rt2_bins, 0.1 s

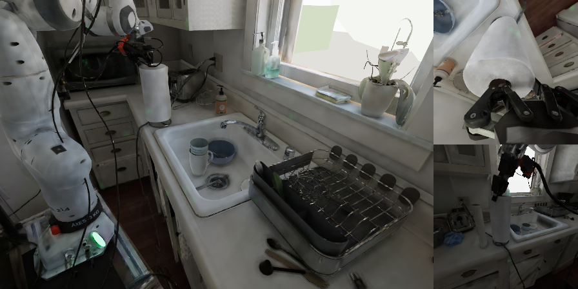R 507 444 307, 31 26 -91, -60 80 2, 46. Camera -6 -593 559, 59 60 -54, 72 -70 1

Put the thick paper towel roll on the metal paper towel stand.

0 128 128 126 128 128 128 235
